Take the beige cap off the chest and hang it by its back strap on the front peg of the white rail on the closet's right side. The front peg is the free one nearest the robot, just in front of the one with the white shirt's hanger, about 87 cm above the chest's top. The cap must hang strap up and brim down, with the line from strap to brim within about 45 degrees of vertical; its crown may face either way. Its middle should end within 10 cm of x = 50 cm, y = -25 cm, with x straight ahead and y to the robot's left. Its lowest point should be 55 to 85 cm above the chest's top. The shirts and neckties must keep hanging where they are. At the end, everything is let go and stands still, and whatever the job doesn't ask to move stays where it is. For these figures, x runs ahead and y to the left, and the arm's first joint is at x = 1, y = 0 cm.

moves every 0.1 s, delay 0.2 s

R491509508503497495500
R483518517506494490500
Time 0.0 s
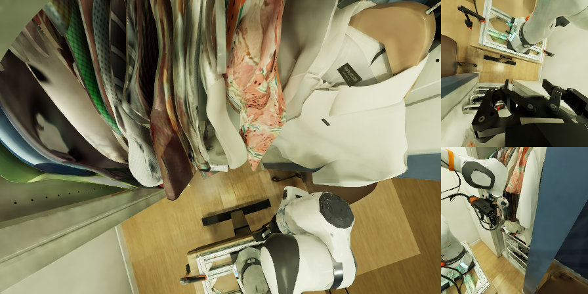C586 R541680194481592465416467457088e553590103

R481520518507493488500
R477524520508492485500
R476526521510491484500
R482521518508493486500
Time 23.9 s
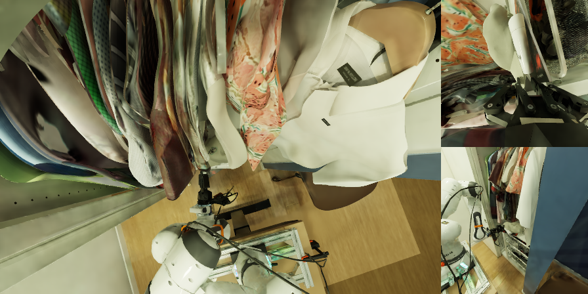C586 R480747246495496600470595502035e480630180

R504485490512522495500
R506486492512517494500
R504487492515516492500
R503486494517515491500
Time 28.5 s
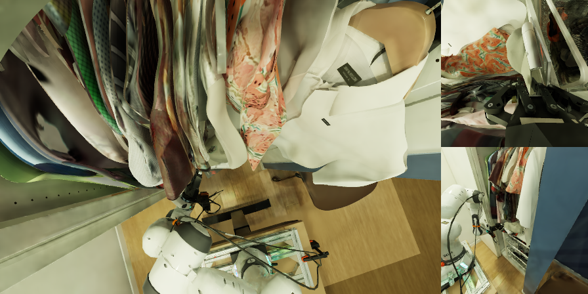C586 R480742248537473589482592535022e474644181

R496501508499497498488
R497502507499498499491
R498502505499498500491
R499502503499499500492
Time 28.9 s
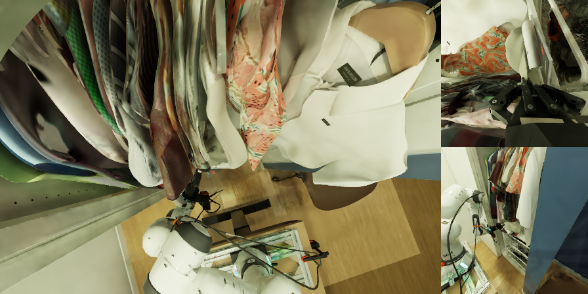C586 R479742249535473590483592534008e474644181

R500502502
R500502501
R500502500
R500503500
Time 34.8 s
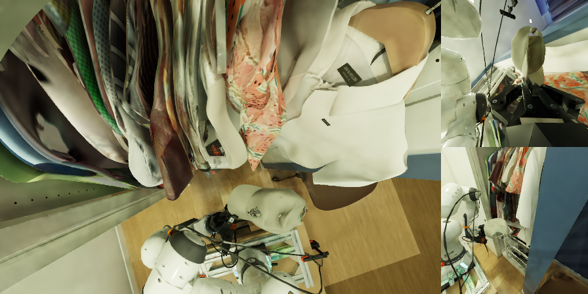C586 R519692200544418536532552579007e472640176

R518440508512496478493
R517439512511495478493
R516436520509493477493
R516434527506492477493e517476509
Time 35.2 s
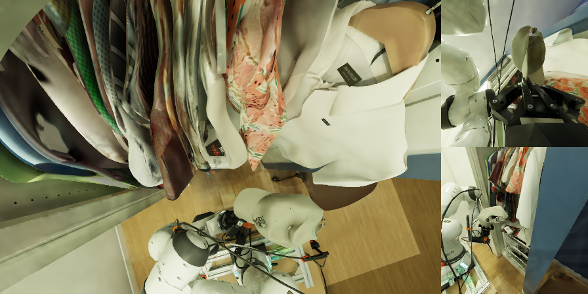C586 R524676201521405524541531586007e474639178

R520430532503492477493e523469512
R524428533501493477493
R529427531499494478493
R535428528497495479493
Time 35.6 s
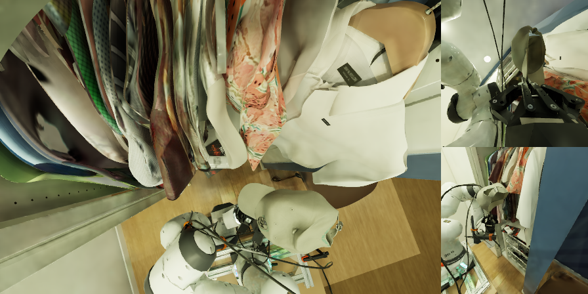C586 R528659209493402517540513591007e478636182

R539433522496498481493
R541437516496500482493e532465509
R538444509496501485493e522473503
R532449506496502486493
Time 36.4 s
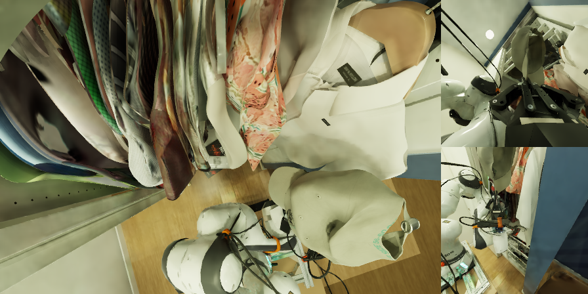C586 R545622219451415519540497592006e489625187

R507449511493500490493
R506446515491500491493
R504441519487499492493
R503438523483499493493
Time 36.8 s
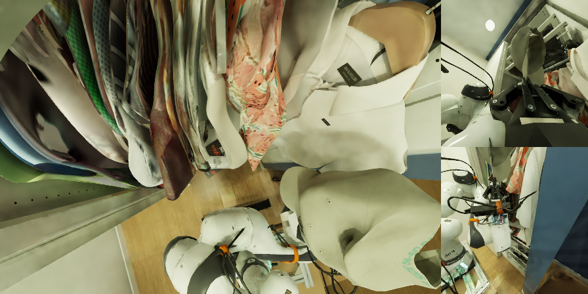C586 R547608220442421520538495592006e486626185

R499437527478499495493
R495437530474500497493
R492445531474502499493
R489452530475503500493e479536492
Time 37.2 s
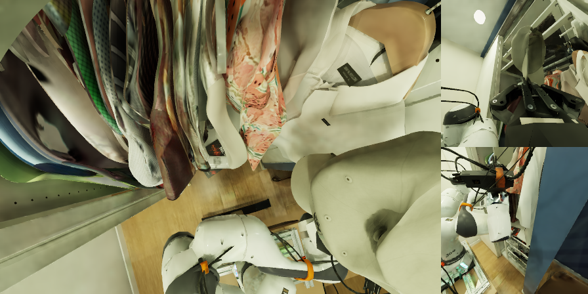C586 R547588225436429530536507593006e479633182

R489463527478505501493e483531493
R492470523481505502493
R499482517487505503493
R505491513491504503493
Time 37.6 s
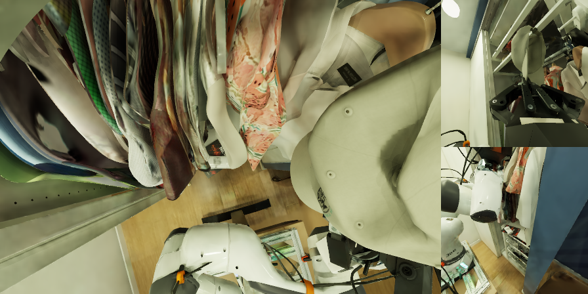C586 R541575230435439544538524589006e473642179

R510497511494503503493
R513499510496503504493
R515498508496503504493
R516498508496503504493
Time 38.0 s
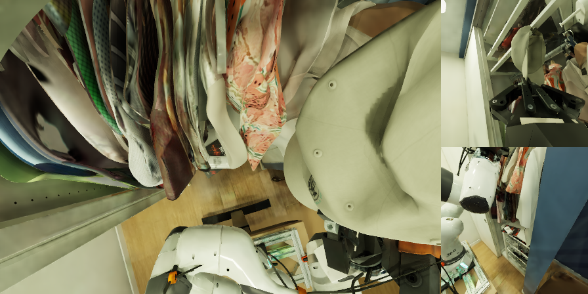C586 R538573232434441548539528588006e472646178

R513498505497502503493
R509498503
R507498501
R504498500
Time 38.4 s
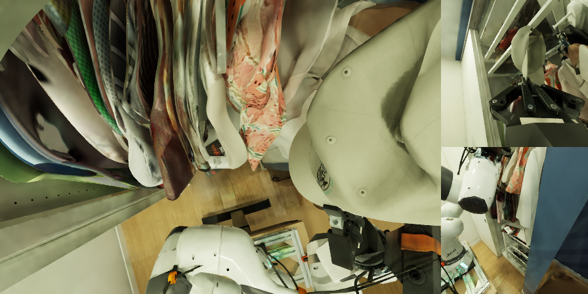C586 R541573234437441551540532586006e472646178

R502498500
R501498500
hold
hold
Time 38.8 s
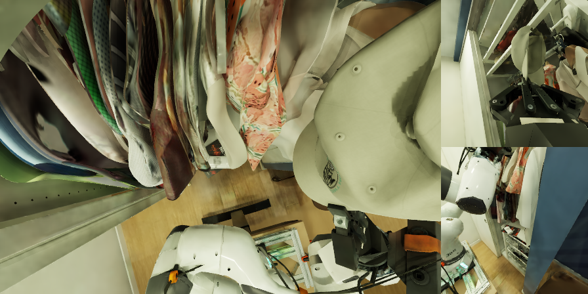C586 R542573234438441552541533585006e472646179

hold
hold
hold
hold
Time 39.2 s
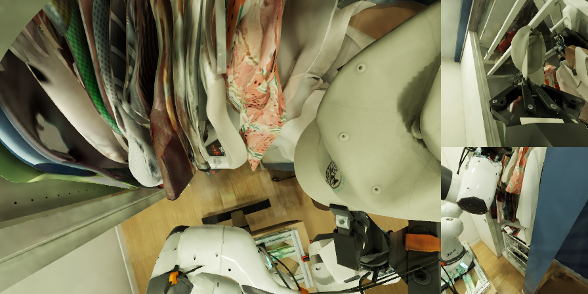C586 R542572234438441551540533586006e472645179

hold
R499501499
R507506505500501500493
R516511511500501501493
R524516517500501502493
R528518521500502502493
R523514516
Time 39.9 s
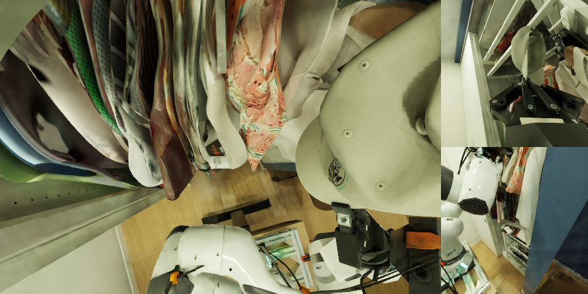C586 R545574236439440552540534585006e474644180

R520511513
R517509510502500500493
R515509510
R516510510e511501514
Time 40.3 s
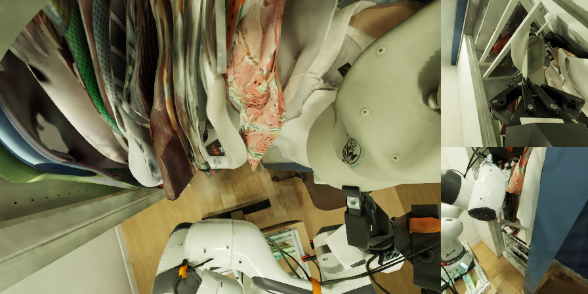C586 R551578241440440554540536584007e477640184

R516510511e511504514
R516509511
R513510509
R510511506
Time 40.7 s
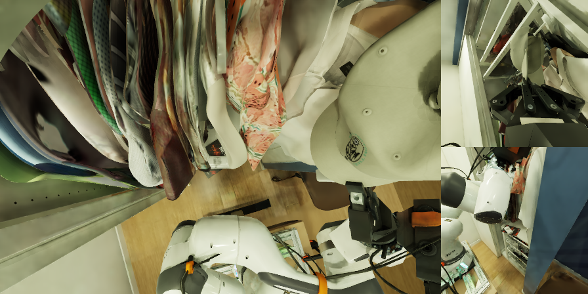C586 R553579242440440552539535585007e479639186

R508513504
R506515503
R506514502
R505513502
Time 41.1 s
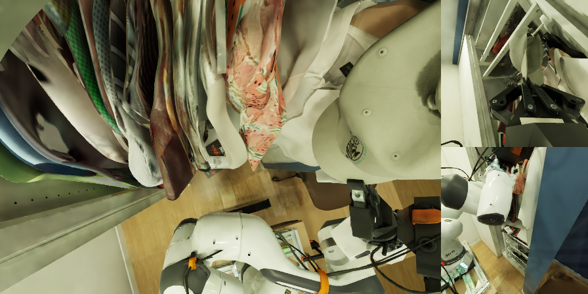C586 R554580242440440552539535585007e480639187

R505512501
R505511501
R505511501
R505511501
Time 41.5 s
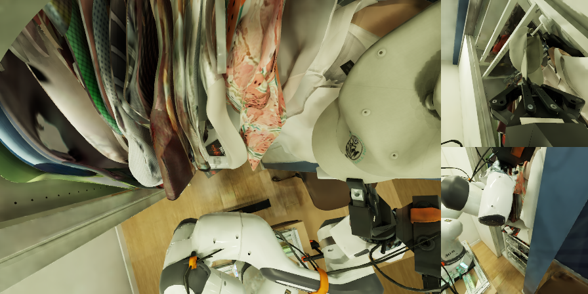C586 R554580243440440552539535585007e480640187

R504510501
R503506500
R502503499
hold
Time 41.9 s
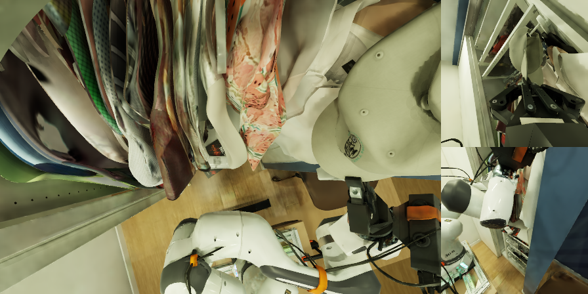C586 R555583243441439552539535585007e481640187

hold
hold
hold
hold
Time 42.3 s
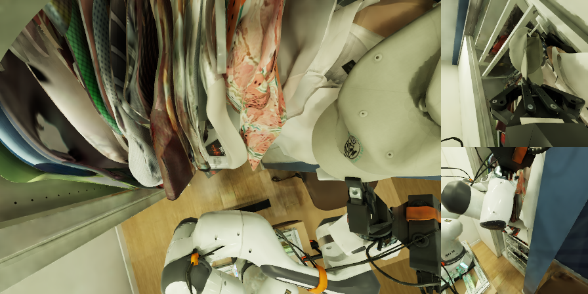C586 R555583243441439553540535585007e481640188

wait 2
R501496498499500501493
R503492496
R504491496498500503493
R505491497498500504493
R505492499497500505493
R505494501496500505493
R502497502496500505493
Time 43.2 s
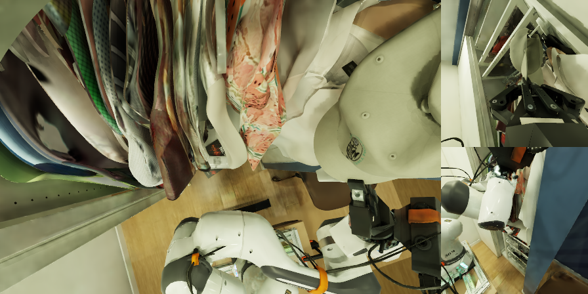C586 R556583242441439553540535585007e481640188

R500500502497501504493
R499502503497501504493
R499501503497500504493
R498501503497500504493
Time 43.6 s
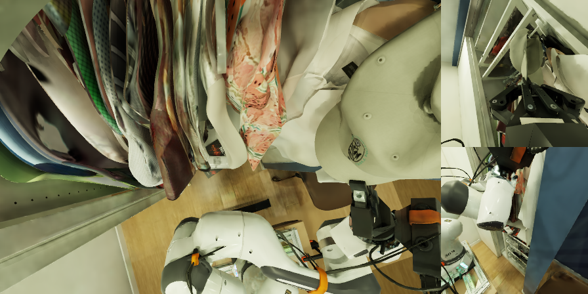C586 R556583241442438554540536584007e481640188

R498500503497500504493
R499500504497500503493
R499500504497499503493
R499499504497499503493
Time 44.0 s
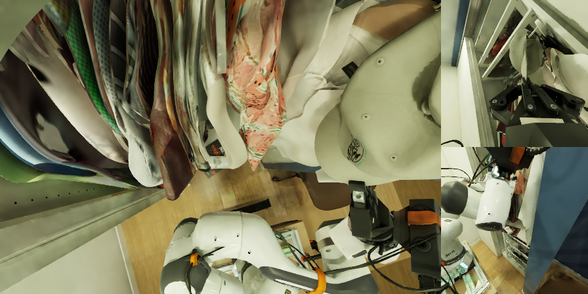C586 R556583241443438554540536584007e480641187

R499499504497499503493
R499500504498500502493
R499500503
R499500503
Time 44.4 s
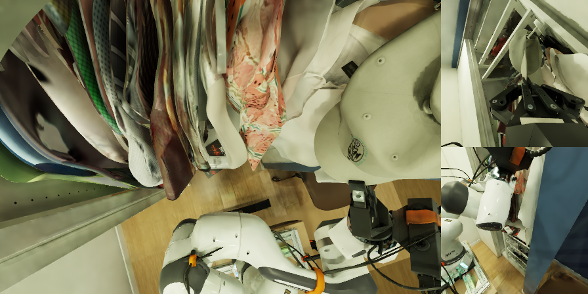C586 R556583242444437554539538584007e479641186

R500500502
R500500502
R500500502
R500499502
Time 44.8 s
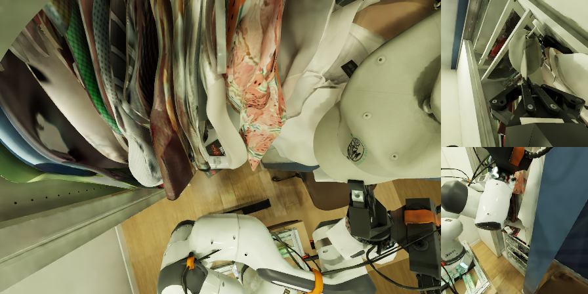C586 R556583242444438555539539583007e479641185

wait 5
R503500501500498500493
R506500501500496500493
R509500500500494500493
R509500500500494500493
R509502498501493500493
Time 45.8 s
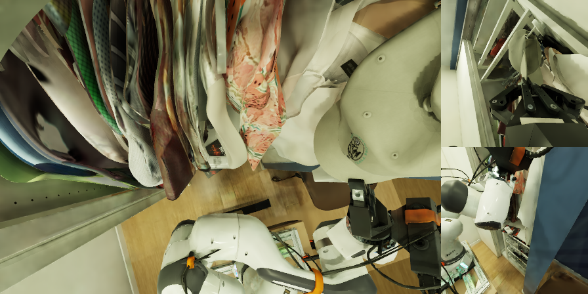C586 R556583242444438555538540583007e480641186

R509505498501493500493
R506505497502494501493
R504504496502495501493
R502503495502495501493
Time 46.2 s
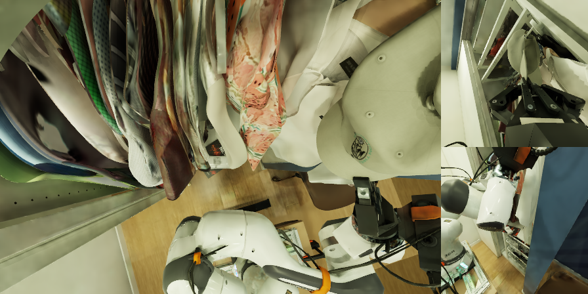C586 R558583243442439555536541584007e482639189

R501503495502496500493
R501503495502496500493
R501503495502496500493
R501502495503497500493
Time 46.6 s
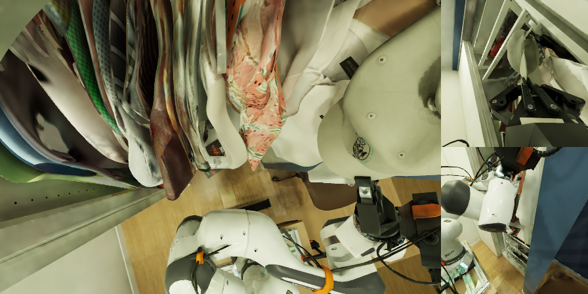C586 R559583243442439554535541584007e484638189

R500501495502498500493
R499501495
R498500496e499496497
R498499496e499497497
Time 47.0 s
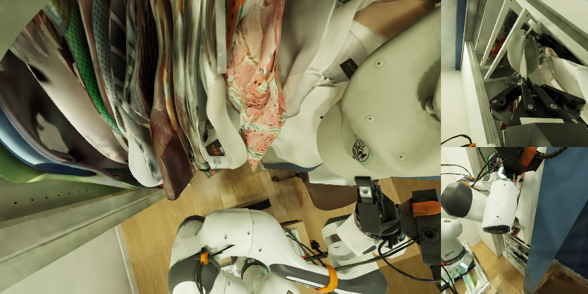C586 R559584243441439552533541585008e485636190

R498499496
R498499497
R498499497
R498499497
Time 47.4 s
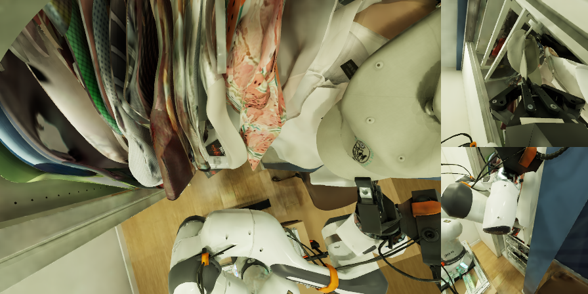C586 R559584243440439552532541586007e485636190

R498499497
R498499498
R498499498
R498499499
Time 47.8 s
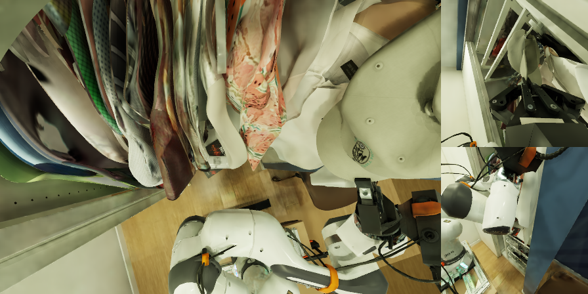C586 R559584242440439552532540586007e485635190

R498499500
hold
hold
hold
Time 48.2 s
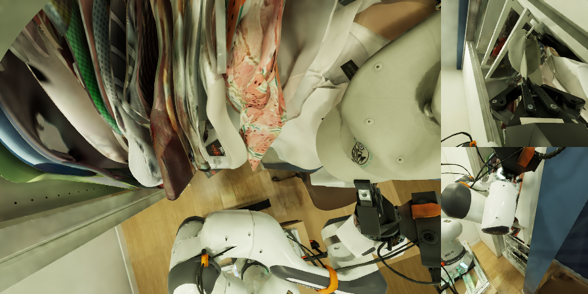C586 R559584242440438551533539586007e485635189

R501500502
R502500502
R502500502
R502500502500500501537
R502500502500500501537
R502500502500500501536
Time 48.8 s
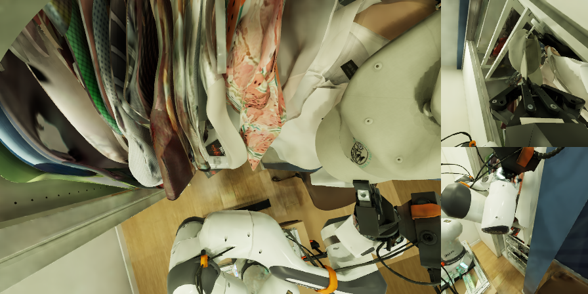C586 R558584242440438551533539586008e485635189

R502500501500500501526
R502499501500500501517
R502499501500500500508
hold
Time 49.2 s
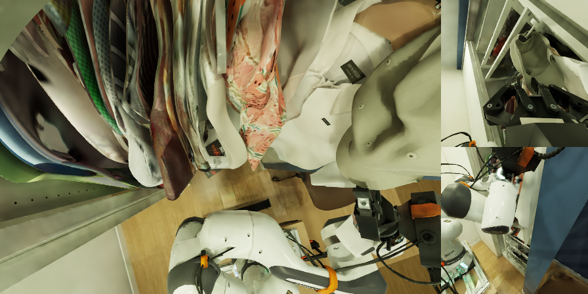C586 R559584242440438551533540586044e485635189

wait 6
R506506495
R512513489
R516520479504502499500
R516524472508504498500
R514523467510504497500
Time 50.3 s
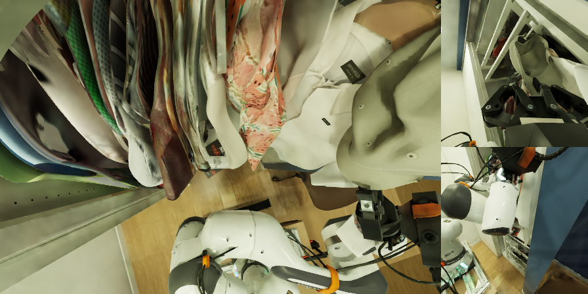C586 R562586241441438552534539586044e487633190

R507517473508503497500
R502513474508502497500e509486499
R497510476508502497500e506487497
R496509475508502497500
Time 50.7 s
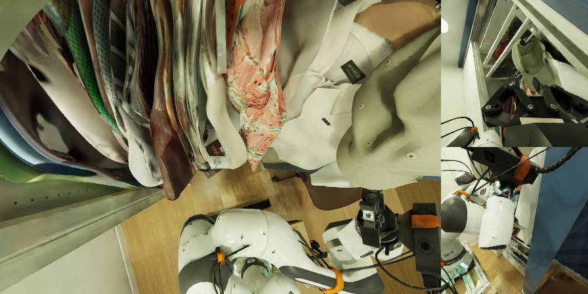C586 R566591235442435550538533586044e491630192

R496509476507502498500
R495509478506502498500
R494509479506501498500
R493509480505501498500
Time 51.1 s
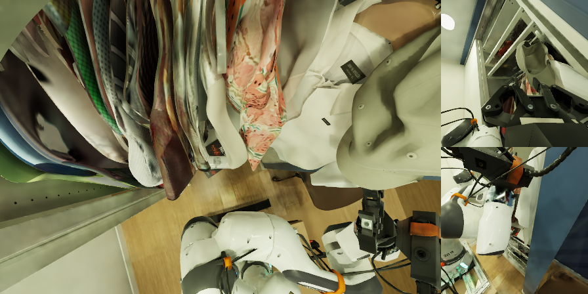C586 R566592231443433548541528587044e492627191

R493509481505501498500
R494508482504501498500
R494507485504501498500
R494506488503500499500e500495497
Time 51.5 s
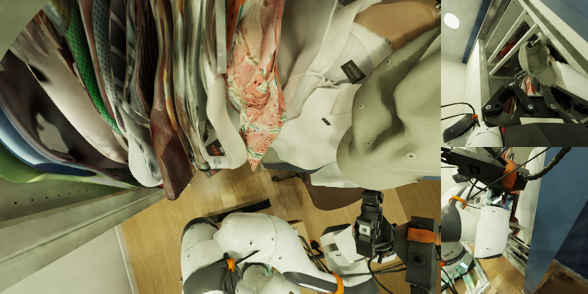C586 R566593228443432546543524587044e493626191

R493506489e500496497
R493505490
R493505491
R494505492
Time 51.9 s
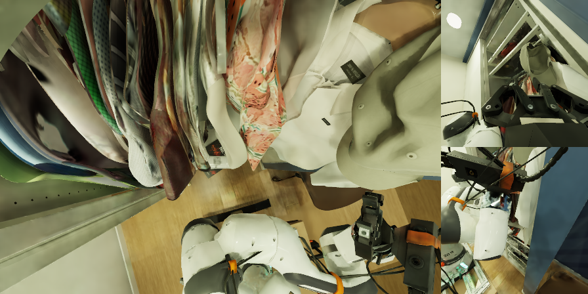C586 R566593227443432546543523587044e493625191

R495503495
R497502497
R498500499
hold
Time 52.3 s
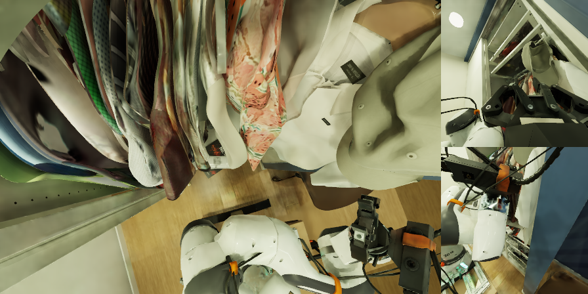C586 R565594225443431545543522588044e493625190

hold
hold
hold
hold
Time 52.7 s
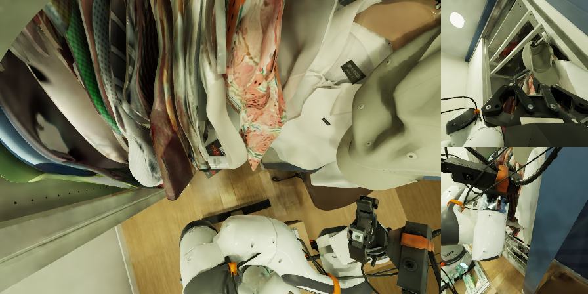C586 R565594225443431545543522588044e493625190

hold
hold
hold
hold
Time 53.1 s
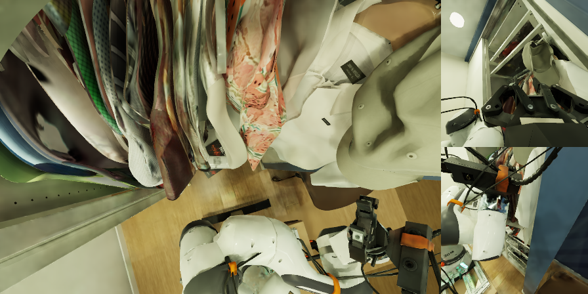C586 R565594225443431545543522588044e493625190

hold
hold
hold
hold
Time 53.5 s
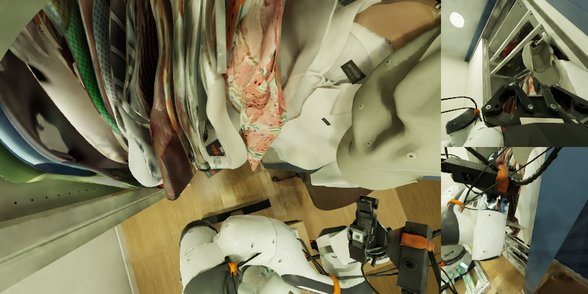C586 R565594225443431545543522588044e493625190

hold
hold
hold
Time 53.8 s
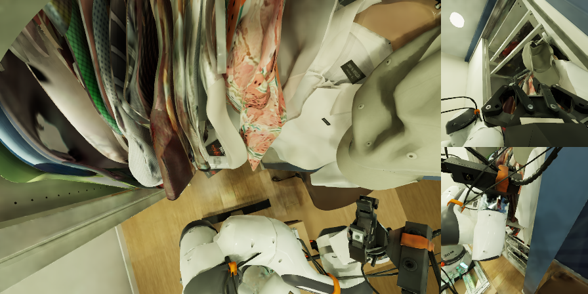C586 R565594225443431545543522588044e493625190

hold
hold
hold
hold
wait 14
done
